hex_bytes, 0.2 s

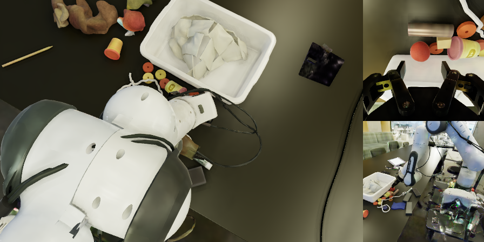R 46 945 341, 27 84 48, -87 0 49, 65. Camera 1029, 0 96 29, 100 0 0

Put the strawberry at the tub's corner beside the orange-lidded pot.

8007CC8EA800800800409
